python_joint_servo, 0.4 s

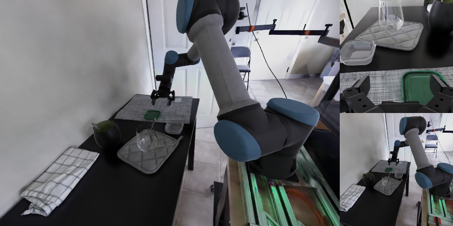R joints -233 -44 79 -67 -61 -163, 499 -250 67, -6 88 -47, 100 6 0, 85. Camera 209 417 467, 28 -79 -54, -95 -30 -6
arm.servo_j([-4.074, -0.772, 1.378, -1.173, -1.072, -2.846])
arm.gripper.move(0.085)

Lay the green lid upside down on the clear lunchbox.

arm.servo_j([-4.044, -0.486, 1.024, -0.848, -0.987, -2.963])
